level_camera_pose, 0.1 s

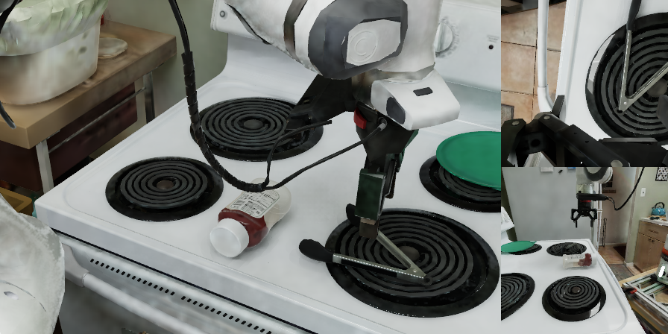R 158 555 768, 0 100 0, 37 0 93, 87. Camera 687, 0 53 85, 100 0 0
R540639442500600500537500593087

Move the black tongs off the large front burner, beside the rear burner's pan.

R540640447500600500537500593087
